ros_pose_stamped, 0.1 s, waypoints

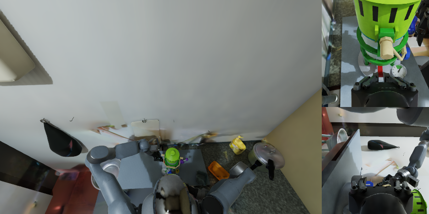R 229 -82 155, 51 86 2, -1 -2 100, 64. L 399 6 147, -12 -52 -85, -98 20 2, 14. Camera -41 38 1313, 70 -3 -72, -5 -100 -1
right_pose: {position: {x: 0.2291, y: -0.0825, z: 0.1549}, orientation: {x: 0.186, y: 0.674, z: 0.690, w: 0.186}}
right_gripper: {position: 0.0635}
left_pose: {position: {x: 0.3991, y: 0.0059, z: 0.1474}, orientation: {x: 0.611, y: -0.742, z: 0.169, w: 0.219}}
left_gripper: {position: 0.0140}

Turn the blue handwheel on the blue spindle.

right_pose: {position: {x: 0.2293, y: -0.0826, z: 0.1548}, orientation: {x: 0.187, y: 0.677, z: 0.688, w: 0.183}}
right_gripper: {position: 0.0640}
left_pose: {position: {x: 0.3980, y: 0.0003, z: 0.1549}, orientation: {x: 0.608, y: -0.745, z: 0.169, w: 0.216}}
left_gripper: {position: 0.0104}
